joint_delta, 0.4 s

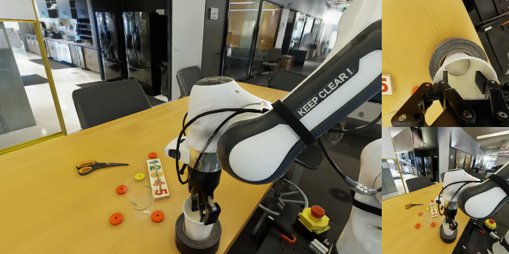R joints 20 -19 7 -162 3 143 -39, 325 160 88, 0 0 -100, -89 46 0, 52. Camera 112 459 516, 59 -68 -44, -74 -67 5

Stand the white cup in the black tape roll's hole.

R499495500499498497501501
